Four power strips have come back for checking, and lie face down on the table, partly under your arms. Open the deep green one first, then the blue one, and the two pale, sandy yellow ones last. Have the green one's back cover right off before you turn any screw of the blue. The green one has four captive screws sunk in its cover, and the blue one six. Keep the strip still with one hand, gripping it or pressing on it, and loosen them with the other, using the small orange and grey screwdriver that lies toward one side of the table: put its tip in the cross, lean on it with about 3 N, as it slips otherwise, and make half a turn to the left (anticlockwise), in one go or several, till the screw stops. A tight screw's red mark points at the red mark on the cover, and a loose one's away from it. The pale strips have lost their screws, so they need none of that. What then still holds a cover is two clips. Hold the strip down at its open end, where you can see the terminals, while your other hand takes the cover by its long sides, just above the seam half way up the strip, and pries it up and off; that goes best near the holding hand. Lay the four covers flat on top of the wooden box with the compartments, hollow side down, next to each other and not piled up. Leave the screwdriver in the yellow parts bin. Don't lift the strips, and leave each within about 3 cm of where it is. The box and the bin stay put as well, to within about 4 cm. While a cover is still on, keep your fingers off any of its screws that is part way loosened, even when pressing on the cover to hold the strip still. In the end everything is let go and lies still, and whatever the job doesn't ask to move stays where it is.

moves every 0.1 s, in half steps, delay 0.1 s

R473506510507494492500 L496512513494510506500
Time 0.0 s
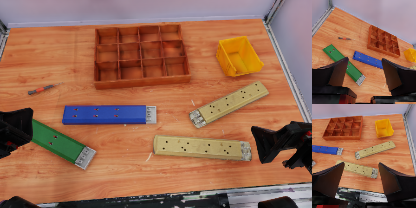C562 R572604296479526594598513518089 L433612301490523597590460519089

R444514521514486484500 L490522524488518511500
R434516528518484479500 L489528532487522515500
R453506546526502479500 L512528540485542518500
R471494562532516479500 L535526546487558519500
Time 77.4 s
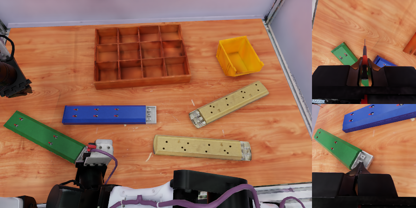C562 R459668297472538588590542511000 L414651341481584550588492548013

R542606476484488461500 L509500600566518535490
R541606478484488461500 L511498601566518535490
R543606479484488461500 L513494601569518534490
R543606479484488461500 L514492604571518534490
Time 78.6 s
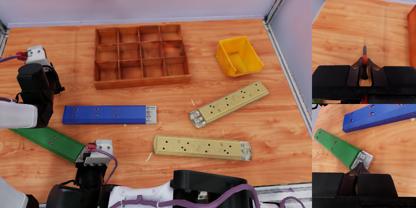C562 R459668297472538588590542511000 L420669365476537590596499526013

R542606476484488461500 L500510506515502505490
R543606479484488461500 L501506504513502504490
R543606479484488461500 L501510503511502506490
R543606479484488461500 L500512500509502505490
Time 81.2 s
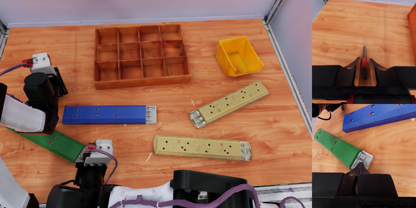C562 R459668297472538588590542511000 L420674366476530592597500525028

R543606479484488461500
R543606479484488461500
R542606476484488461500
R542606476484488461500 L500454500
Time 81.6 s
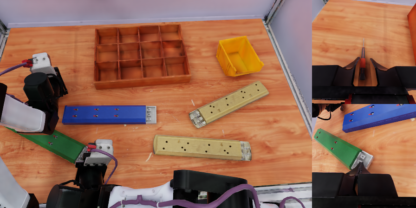C562 R459668297472538588590542511000 L420674366476530592597500525028

R542606476484488461500 L500408500
R543606479484488461500 L505382485494494494500
R543606479484488461500 L511372472491488489500
R543606479484488461500 L520430446477480482500
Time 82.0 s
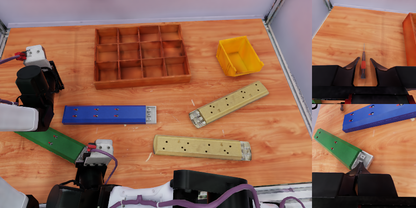C562 R459668297472538588590542511000 L421654365474527593596498528028

R542606476484488461500 L530498417460474474500
R542606476484488461500 L530546398449470470500
R542606476484488461500 L526554391447464470500
R543606479484488461500 L522538391451462469540
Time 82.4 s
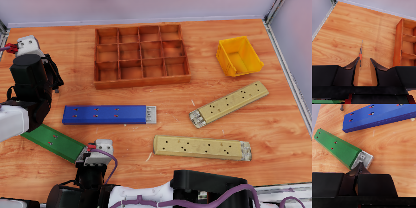C562 R459668297472538588590542511000 L427655354470545584593493536028

R543606479484488461500 L522524391456458468540
R543606479484488461500 L522520389458458469540
R542606476484488461500 L521522387456458468517
R542606476484488461500 L520522382455458470513
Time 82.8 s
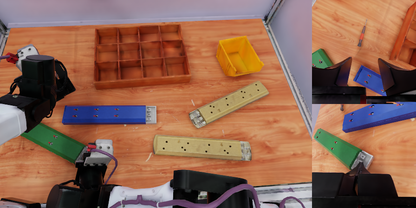C562 R459668297472538588590542511000 L432656342467563570585488552079

R542606476484488459500 L519520380454456472500
R543606479484488461500 L522518379456456473500
R543606479484488461500 L522514377456458473500
R543606479484488461500 L524512377456458473500
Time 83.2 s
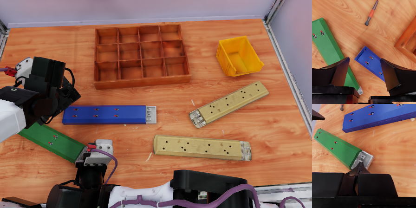C562 R459668297472538588590542511000 L437658327466581548571489569082

R542606476484488461500 L527510376457458471500
R542606476484488461500 L532508378456460468500
R542606476484488461500 L534508374456460468500
R543606479484488461500 L532514384459464472500
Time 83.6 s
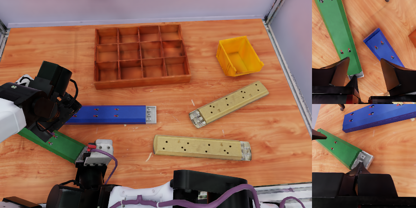C562 R459668297472538588590542511000 L442660314472592528557492582082

R543606479484488461500 L532518397464468475500
R543606479484488461500 L528522410468474481500
R542606476484488461500 L517522423473480487500
R542606476484488461500 L511528434477486492500
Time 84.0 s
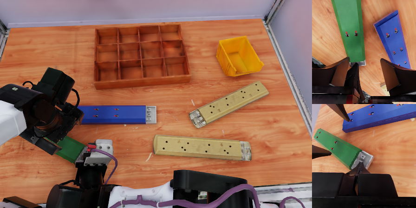C562 R459668297472538588590542511000 L447662307479596518548494588082

R542606476484488461500 L505528447482490498500
R543606479484488461500 L504530455484492499500
R543606479484488461500 L503528461485494499500
R543606479484488461500 L503526467487494500500
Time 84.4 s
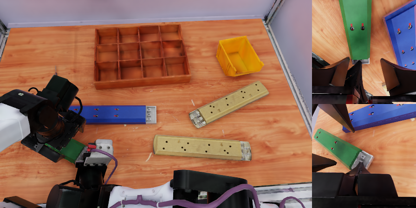C562 R459668297472538588590542511000 L448665304479597515546496589082

R542606476484488461500 L502528469487496500500
R542606476484488461500 L502528469487496502500
R542606476484488461500 L500530468487496502500
R543606479484488461500 L498524468487496502500
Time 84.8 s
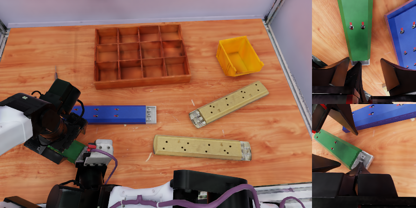C562 R459668297472538588590542511000 L449667304480597515546496589082

R543606479484488461500 L496518469487496502500
R543606479484488461500 L495512471487496502500
R542606476484488461500 L496510469487496502500
R542606476484488461500 L494510468487496502500
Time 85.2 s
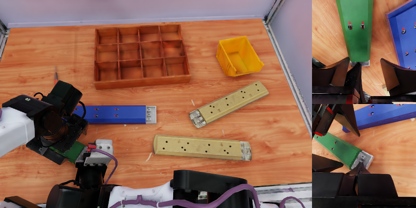C562 R459668297472538588590542511000 L449668304480597516546495589082

R542606476484488461500 L494510468486496504500
R543606479484488461500 L495510471487498502500
R543606479484488461500 L496508475489498503500
R543606479484488461500 L496504482491498501500
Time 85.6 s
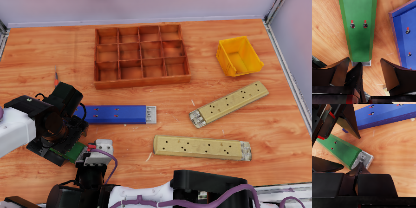C562 R459668297472538588590542511000 L449669302480597512545498589082

R542606476484488461500 L496502488
R542606476484488461500 L497500495
R542606476484488461500
R543606479484488461500
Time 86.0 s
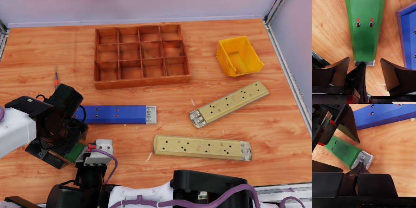C562 R459668297472538588590542511000 L448669300479597509544501590082

R543606479484488461500
R543606479484488461500
R542606476484488461500 L501506503
R542606476484488461500 L504512501504500499500
R542606476484488461500 L504512501
R543606479484488461500 L504514506506500500493
R543606479484488461500 L504512512507500498493
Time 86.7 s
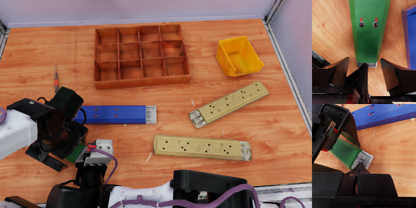C562 R459668297472538588590542511000 L448671298479597508544502590079

R543606479484488461500 L506508515507500498495
R542606476484488461500 L504510512507500498500
R542606476484488461500 L504510512507500498500
R542606476484488461500 L503508511506500500500
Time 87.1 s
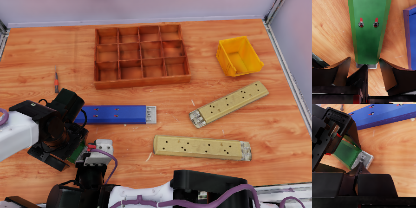C562 R459668297472538588590542511000 L448673298479597509544502590076

R543606479484488461500 L504504512506500500500
R543606479484488461500 L504500512
R543606479484488461500 L504500512
R542606476484488461500 L503500511
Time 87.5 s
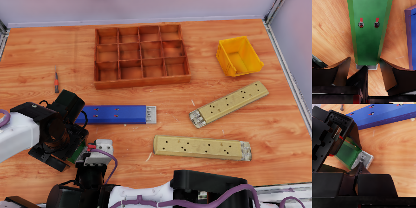C562 R459668297472538588590542511000 L448673298479597509544501590076

R542606476484488461500 L503500511
R542606476484488461500 L501500511
R543606479484488461500 L500500506
R543606479484488461500 L499500504
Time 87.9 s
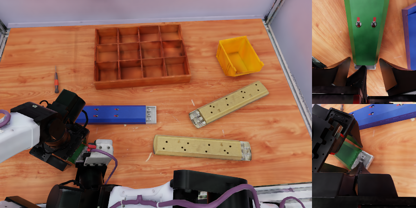C562 R459668297472538588590542511000 L449673300480597511544499590076

R543606479484488461500
R542606476484488461500 L496498501
R542606476484488461500 L496498501
R542606476484488461500
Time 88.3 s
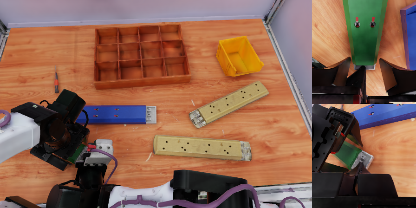C562 R459668297472538588590542511000 L449673300479597511544499590076

R543606479484488461500
R543606479484488461500
R543606479484488461500
R542606476484488461500 L500500500498500499460
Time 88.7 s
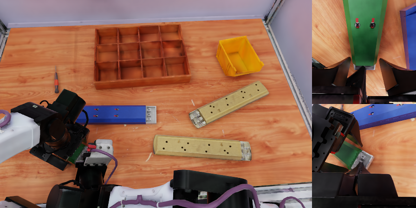C562 R459668297472538588590542511000 L449673300479597511544499590071

R542606476484488461500 L500500500500500500460
R542606476484488461500 L500500500500500500460
R543606479484488461500 L501500498500502500460
R543606479484488461500 L500500500500500500460
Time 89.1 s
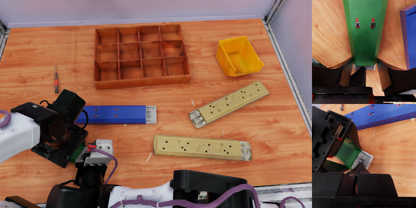C562 R459668297472538588590542511000 L449673300479597511544499590063

R543606479484488461500 L500500500500500500460
R542606476484488461500 L500492500499500497490
R542606476484488461500 L501484498497500495490
R542606476484488461500 L503476499495500490490
R543606479484488461500 L503468499494500487490
R543606479484488461500 L504460499493500483490
